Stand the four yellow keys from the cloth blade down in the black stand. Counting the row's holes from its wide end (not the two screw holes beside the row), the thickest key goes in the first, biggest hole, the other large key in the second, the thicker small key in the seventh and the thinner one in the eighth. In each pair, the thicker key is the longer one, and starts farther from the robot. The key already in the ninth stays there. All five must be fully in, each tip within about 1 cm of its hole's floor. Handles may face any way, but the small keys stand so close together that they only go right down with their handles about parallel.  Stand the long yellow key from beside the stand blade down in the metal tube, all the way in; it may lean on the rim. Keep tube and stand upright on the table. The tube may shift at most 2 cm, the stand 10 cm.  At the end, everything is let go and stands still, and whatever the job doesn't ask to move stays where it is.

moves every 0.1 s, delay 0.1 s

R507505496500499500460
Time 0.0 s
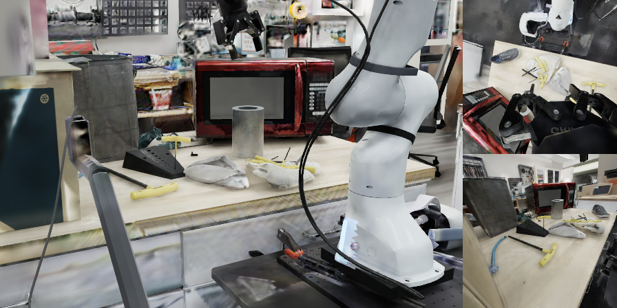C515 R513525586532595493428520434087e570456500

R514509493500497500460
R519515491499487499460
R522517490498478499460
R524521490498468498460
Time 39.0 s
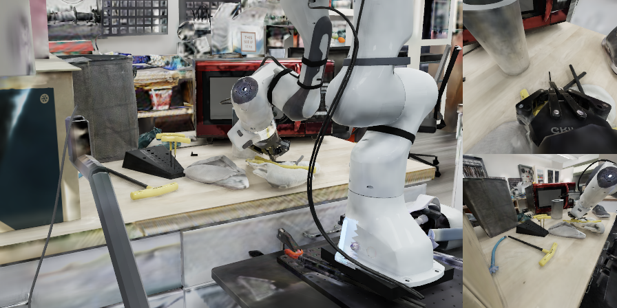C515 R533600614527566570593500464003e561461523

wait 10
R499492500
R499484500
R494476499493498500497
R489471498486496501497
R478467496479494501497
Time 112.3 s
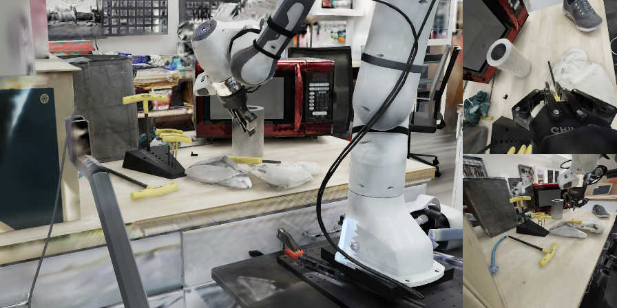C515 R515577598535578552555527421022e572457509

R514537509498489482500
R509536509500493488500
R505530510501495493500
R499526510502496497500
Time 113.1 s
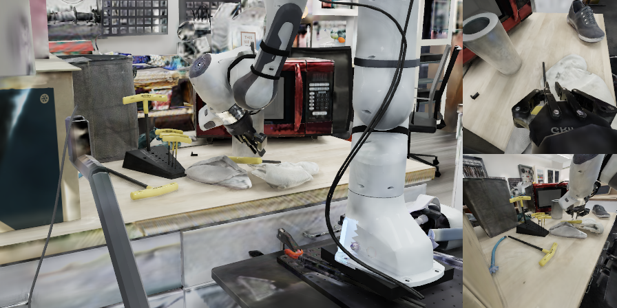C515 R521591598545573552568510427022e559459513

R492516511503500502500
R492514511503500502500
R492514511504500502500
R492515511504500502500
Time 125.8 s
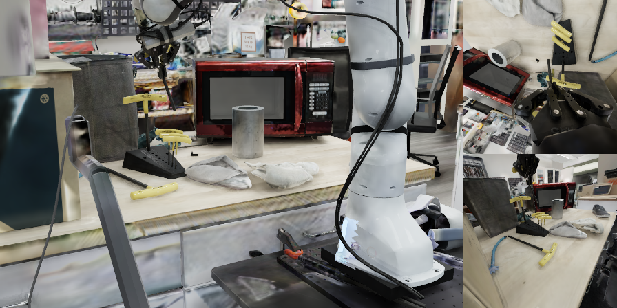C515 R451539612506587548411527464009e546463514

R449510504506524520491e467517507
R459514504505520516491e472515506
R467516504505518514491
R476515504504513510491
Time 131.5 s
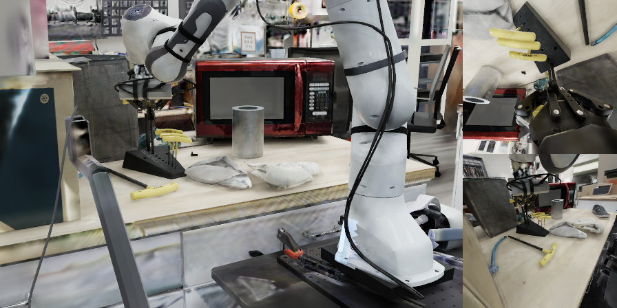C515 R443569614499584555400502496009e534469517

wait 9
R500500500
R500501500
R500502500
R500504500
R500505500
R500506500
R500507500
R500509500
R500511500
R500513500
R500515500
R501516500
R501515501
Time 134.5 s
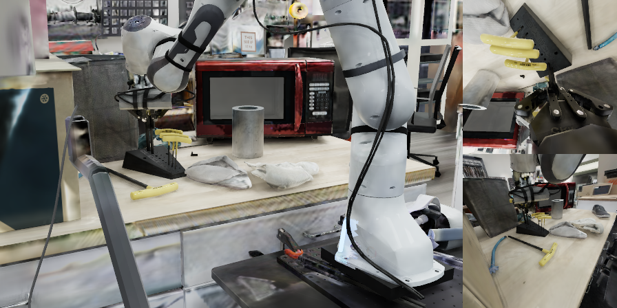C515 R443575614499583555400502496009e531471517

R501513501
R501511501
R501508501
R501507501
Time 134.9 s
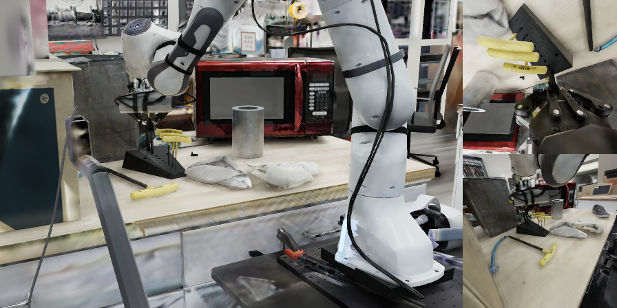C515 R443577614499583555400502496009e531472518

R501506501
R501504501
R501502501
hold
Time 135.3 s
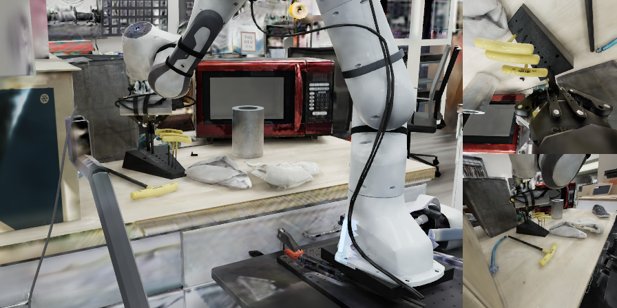C515 R443579614499583555400501496009e530472518

hold
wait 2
R500500499500500500514
R500500499500500500513
R500500499500500500513
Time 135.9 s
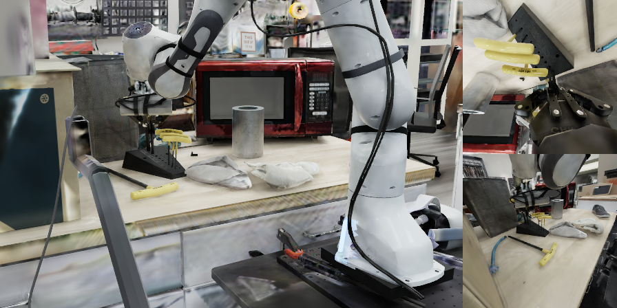C515 R443579614499583555400501496014e530472518

hold
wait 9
R501493496
R501487492
R501477485
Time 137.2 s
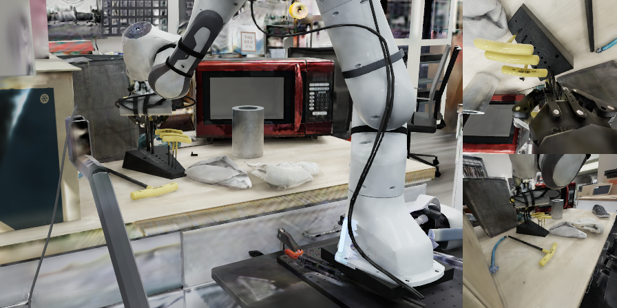C515 R443579613499583555400501496022e530472518

R503469480
R505464471497494498500
R507463464493486496500
R508474450489475494500
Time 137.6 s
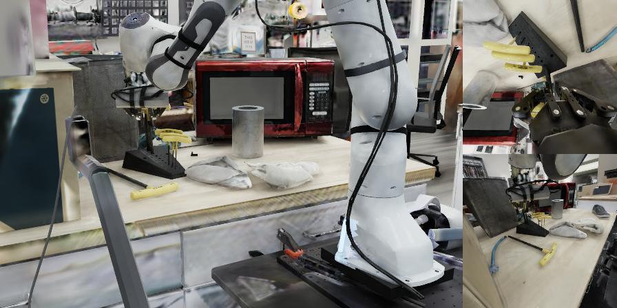C515 R441572609496583555400500493022e534469515

R509485438484467493500
R509501425482462493508
R507512419481459494508
R505526419484464496505
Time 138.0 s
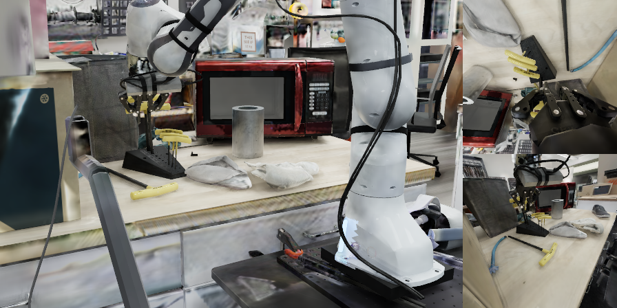C515 R441568592488590541407504464028e543464513

R503536422487470497500
R502543438492481499500
R500545453495489500500
R499538474497494501500
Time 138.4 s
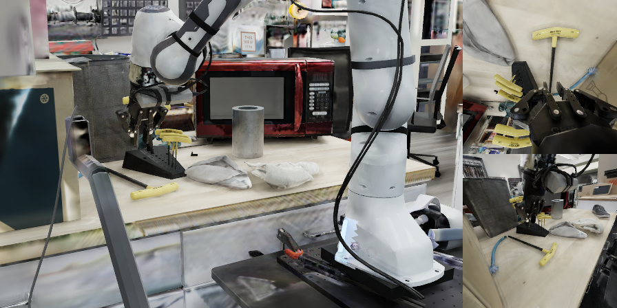C515 R441579570482595526420502440030e546462510

R497532488498497501500
R495519496
R494510499
R494503500
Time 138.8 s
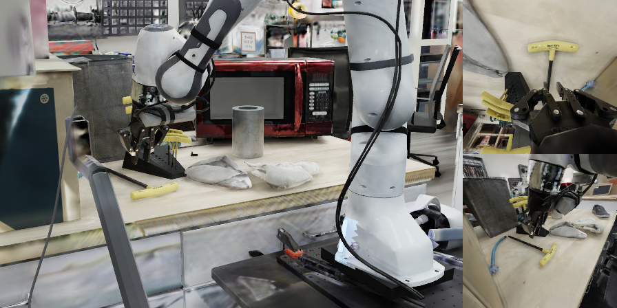C515 R442589564481595524422501437030e544463511

R494500501
R494499501
R494499501
R495499501
R495500501
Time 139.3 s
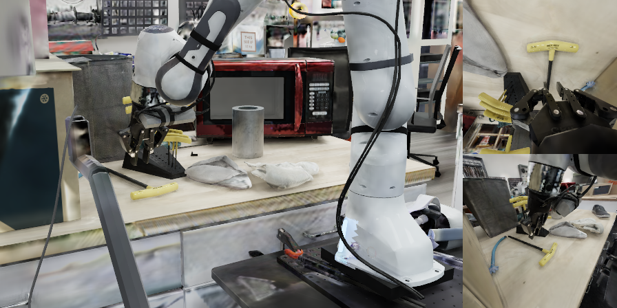C515 R442589564481595524422500437030e543463511

R496500501
R497501501
R498501502
R499501502
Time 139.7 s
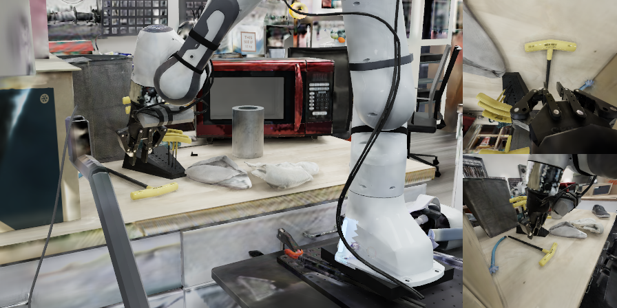C515 R441589564480595524422499438030e543464511

hold
hold
hold
hold
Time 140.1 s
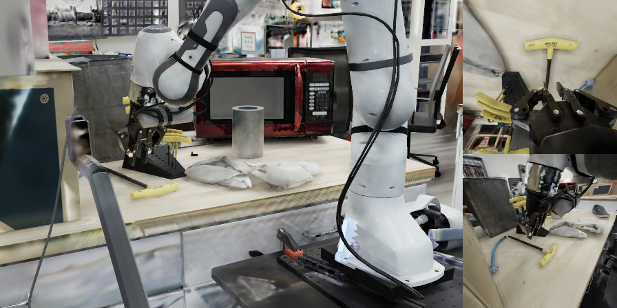C515 R440589565480595524422500437030e542464511

hold
R501508500500500499500
R500517501499500498500
R499525502
R497527504
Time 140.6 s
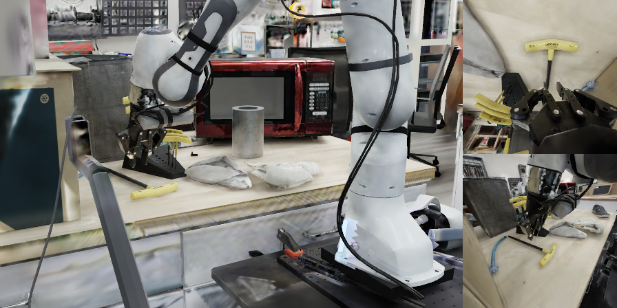C515 R441591565481596523422500437030e541464511

R496525505
R495521505
R495517504
R495513503
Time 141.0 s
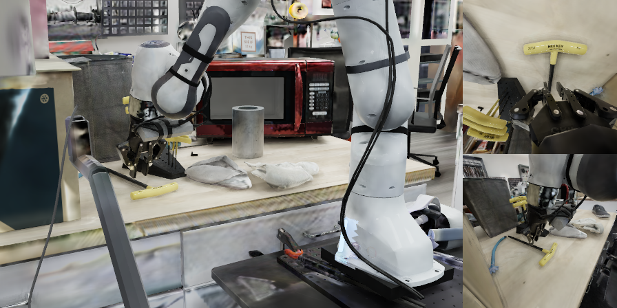C515 R441599566483596523422501437030e536467513

R496509502
R496508502
R497507502
R497508502
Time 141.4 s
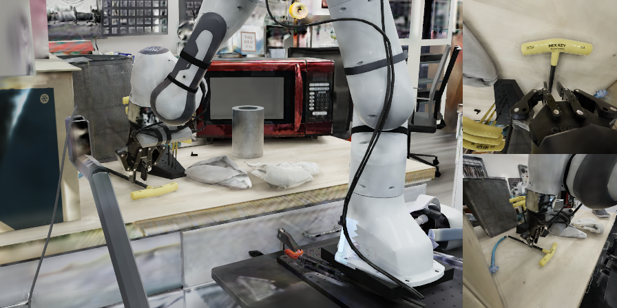C515 R440602566483596523422501437030e533469514

R497507502
R497505502
R498503501
R498501501
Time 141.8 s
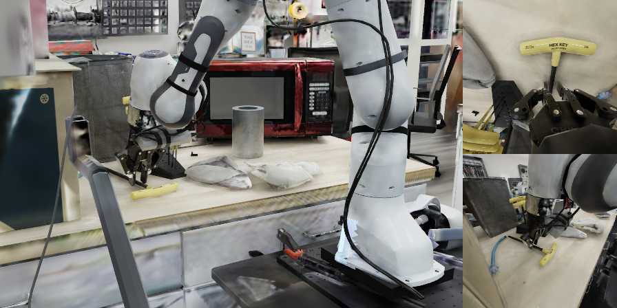C515 R440604567483596523422501437030e532470514

hold
hold
hold
hold
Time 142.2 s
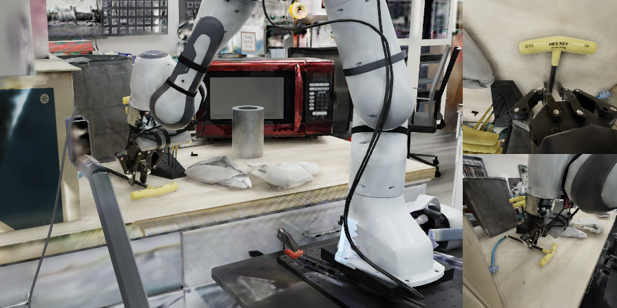C515 R439604567482596523422501437030e532470514

hold
R500502499
R500503499
R500502500500500500469
R500502500500500500469
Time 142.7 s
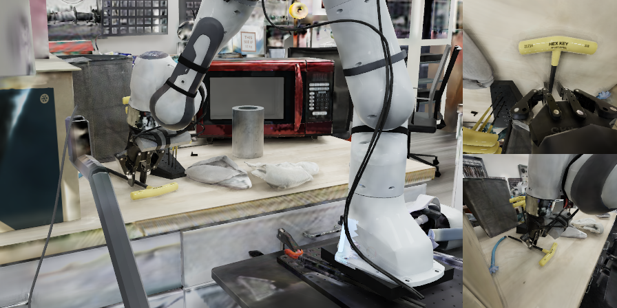C515 R439604567482596523423500437028e532470515

R500501500500500500473
R500500500500500500483
R500500500500500500488
R500500500500500500488
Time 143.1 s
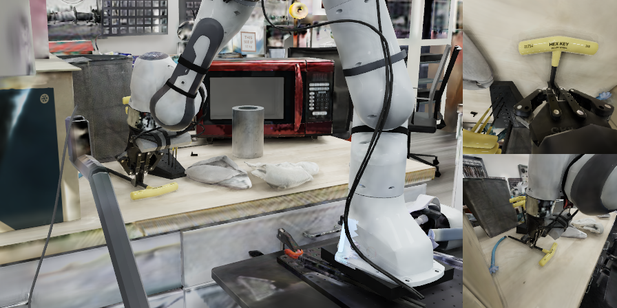C515 R439604567482596523423500437012e532470515

R500500500500500500488
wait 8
R500492500
R500485500
R500474500
R501464500
R504448499
R506435498
R507421497
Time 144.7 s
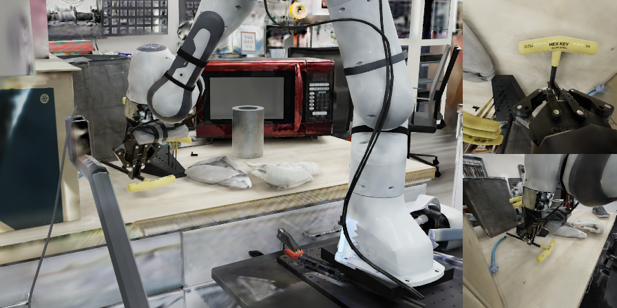C515 R437598568481595523422500437012e535468514

R509411496
R510405496
R511404495
R518407489498497495490
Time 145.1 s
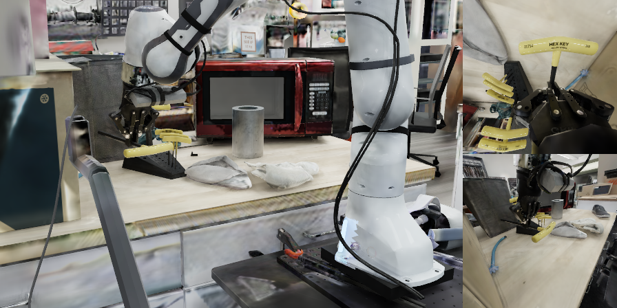C515 R437575568481595523422500437012e546462510

R524411482497495491490
R535416484496491485490
R543419488496487481490
R551424501495484477490
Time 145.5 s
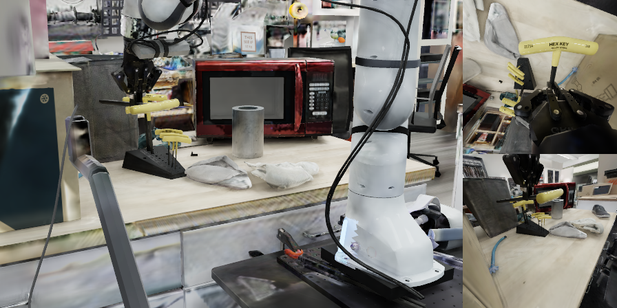C515 R443550565489597520426506433012e557458507

R554429513494483474490
R556436527494482473490
R557442540494482472490
R556449551494482471490
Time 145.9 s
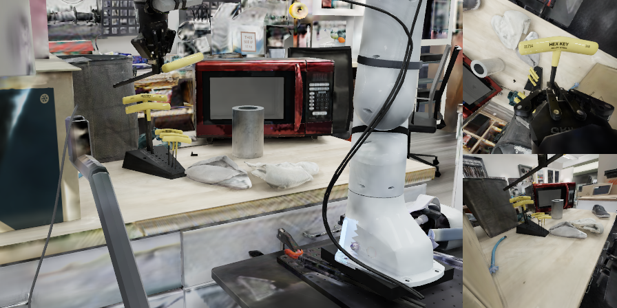C515 R459530567511598514443518420012e560458507

R555454559496482470490
R552459564497482469490
R551461567497482469490
R551463569497482468490
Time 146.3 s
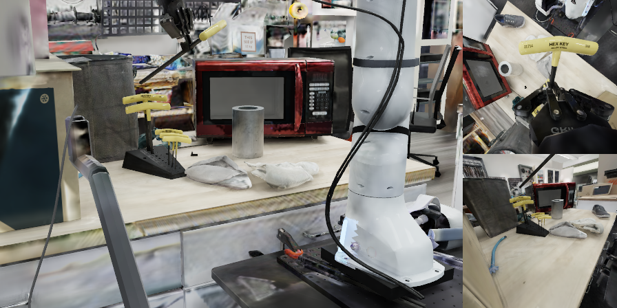C515 R476518582534593513467525409012e554460511

R552464570497483468490
R552466572497483468490
R551467572497483469490
R550471573497483468490
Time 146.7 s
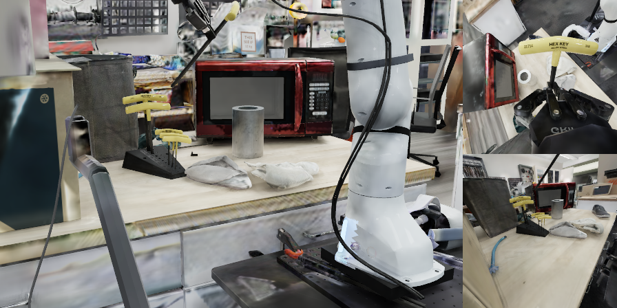C515 R491511602557580518495526404012e544464517

R550473572497483468490
R548477572497483468490e488513522
R546481572497483468490e493511520
R538489568498483471490
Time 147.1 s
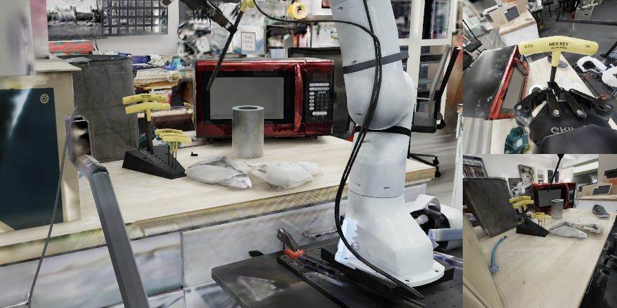C515 R505508623575561527520518404012e539469523

R532495562498483473490
R522502548499485476490
R515504537499487479490
R508503525500490484490
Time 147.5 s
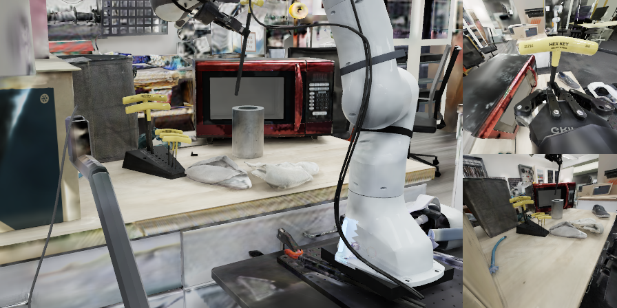C515 R514511641583543537539505408012e537472529

R505500518501492487490
R505493511502494491490
R505487507503496494490
R506483504504498496490
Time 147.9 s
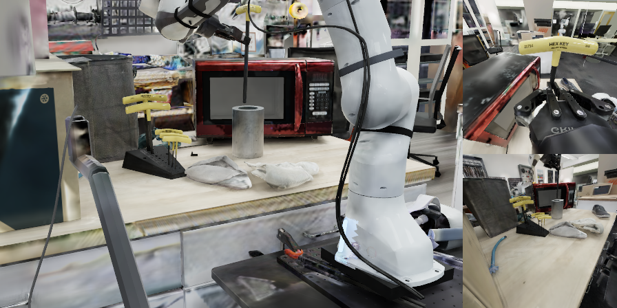C515 R514516646584535542545498411012e536473530

R506482503504498497490
R506482503504498497490
R506482503504498498490
R505485501503499498490
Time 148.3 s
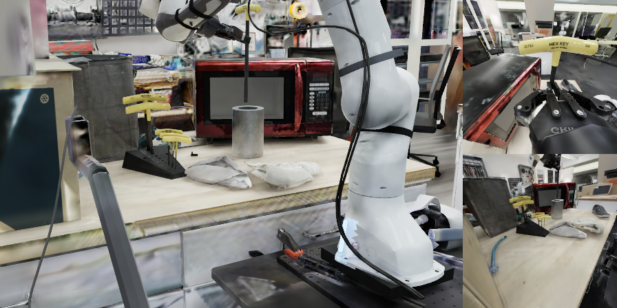C515 R515515647584533543546498411012e536473530

R505489499
R503494498
R501498498
R499500498
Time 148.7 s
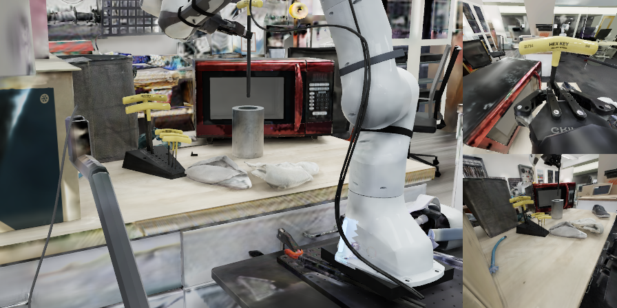C515 R516511647584531544547499412012e537472530

R499501499
hold
hold
hold
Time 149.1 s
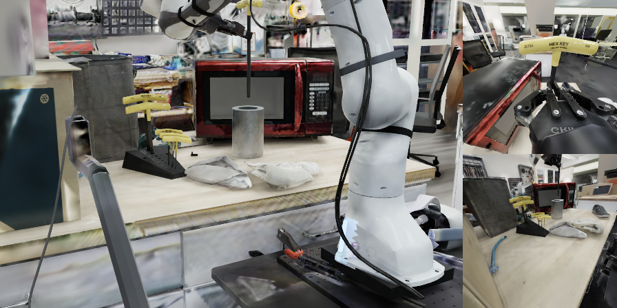C515 R516512647584531544547499412012e537472529

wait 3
R499510500
R499519500
R499530500
R499538500
R500545500501501502490
R500549501501502503490
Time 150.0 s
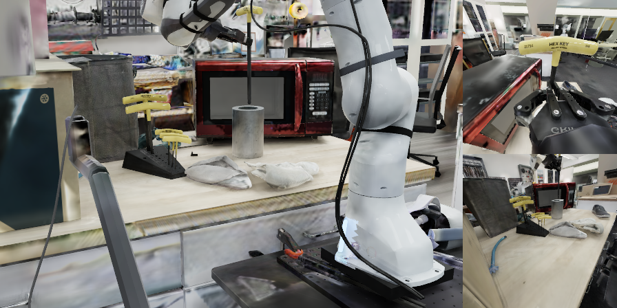C515 R516518647584530545548498413012e536472529

R503552501500502505490
R505555502499503507490
R506552502498503508490
R508553502498503508490
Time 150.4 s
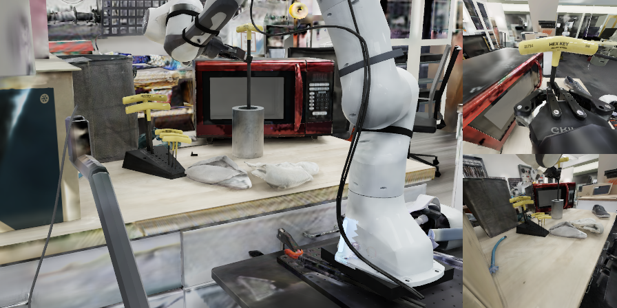C515 R516531648583532546550498413012e535474531

R507552501497504509490
R506546500498504508490
R506542500498504508490
R505537501498504508490
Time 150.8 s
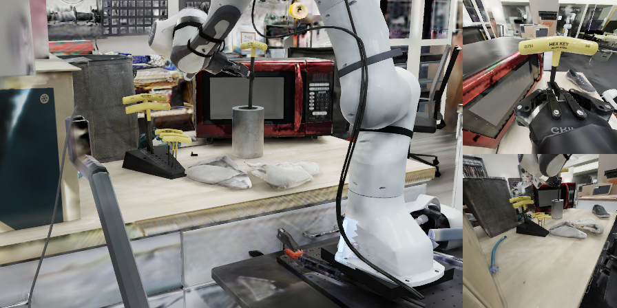C515 R519544649581537545550498413012e535475533

R505533500498504508490
R505529500498504507490
R504526499498504506490
R502523498499504506490
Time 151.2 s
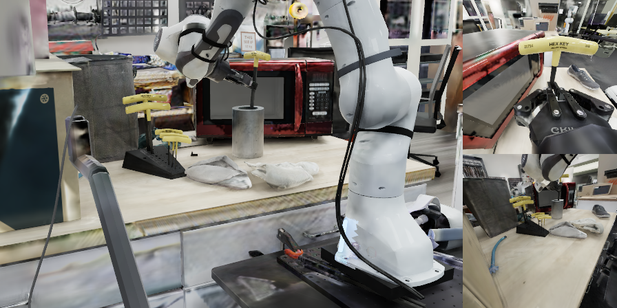C515 R520551650579541545550498413012e535475534

R501521498499504506490
R500520498499504505490
R500519497499504505490
R500520497500504504490
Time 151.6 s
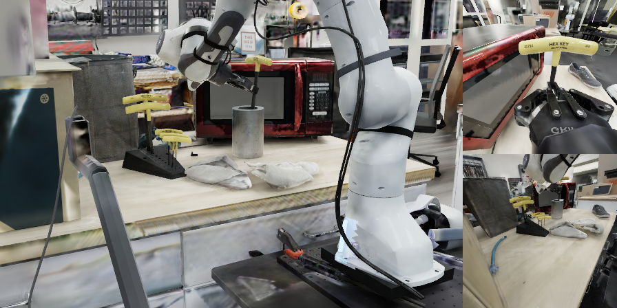C515 R521554650578543544550498413012e536476535

R499519497500504504490
R499516497500504504490
R499513498500504504490
R499511498500504503490
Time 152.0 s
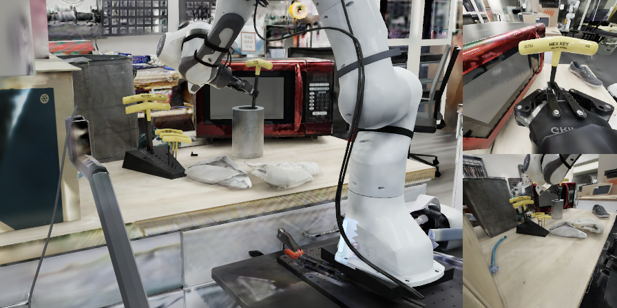C515 R521557650578544544550498413012e535476535

R499511497500504503490
R499510497500504503490
R499509498500503503490
R499505500500502502490
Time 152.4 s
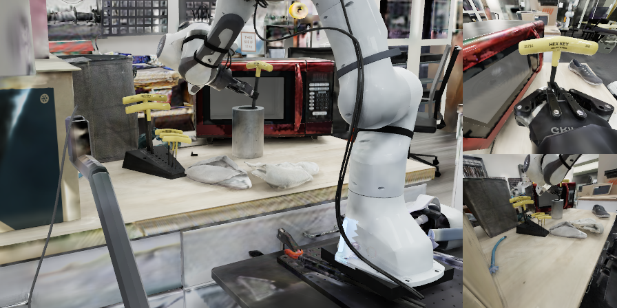C515 R521558650578545543548499413012e535476535

R499502501
R498502500
R498502500
R498501500
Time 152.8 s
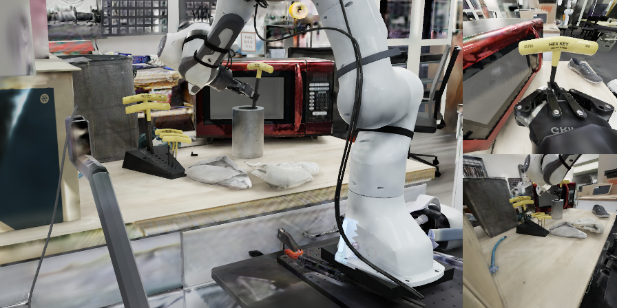C515 R521559650578546542547500412012e536477536

R498501500
hold
hold
hold
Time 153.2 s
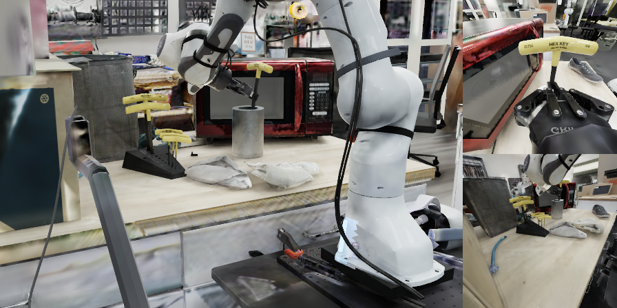C515 R521559650578546542547500412012e535477536

hold
R500501499500500500524
R500501499500500500524
R500501499500500500523
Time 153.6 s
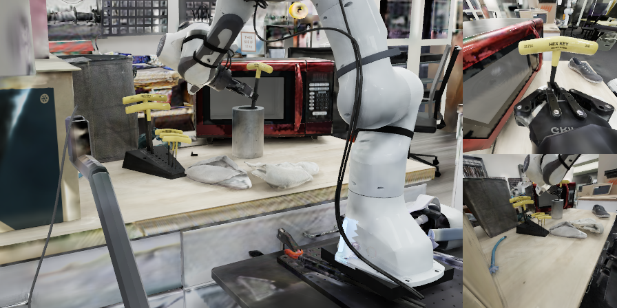C515 R521559650578546542547500412017e535477536

R501500500500500500514
R501498500500500500505
R501497501
R501497500
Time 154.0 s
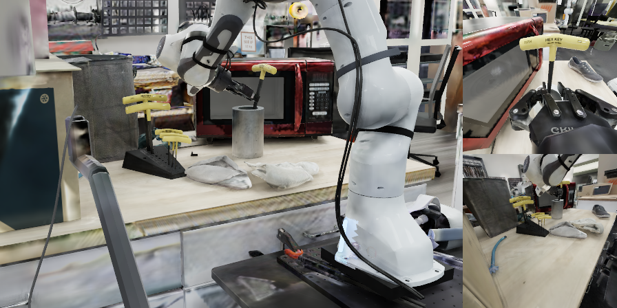C515 R521560650578546542547500412036e535477536

R502498500
R502498500
R502498500
R502498500
R502498500
R502499499
R501499499
R495495496
R490492493
R483488489
